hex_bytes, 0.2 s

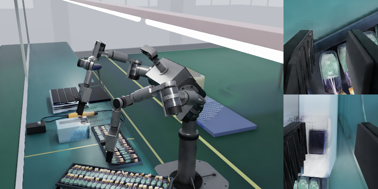R -385 702 1604, -27 93 -25, -37 14 92, 41. L -160 777 1214, -17 99 1, 8 0 100, 26. Base. Camera 820, 0 34 94, 100 0 0

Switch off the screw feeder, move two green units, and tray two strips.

7D882C85A80080080071F80F7D78227F87F9897A69800800800
